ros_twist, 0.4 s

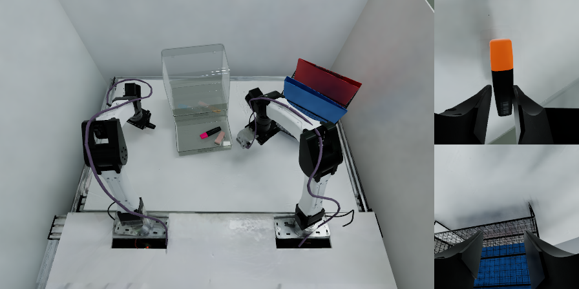R 369 -194 114, 10 -10 -99, 78 62 2, 50. L 434 346 66, 37 25 -90, 88 -40 25, 24. Camera -166 17 965, 48 0 -88, 0 -100 0

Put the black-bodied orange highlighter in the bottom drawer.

right_twist: {linear: {x: 0.000, y: 0.000, z: 0.000}, angular: {x: 0.00, y: 0.00, z: 0.00}}
right_gripper: {position: 0.050}
left_twist: {linear: {x: -0.066, y: -0.074, z: 0.040}, angular: {x: -0.04, y: -0.09, z: 0.07}}
left_gripper: {position: 0.012}
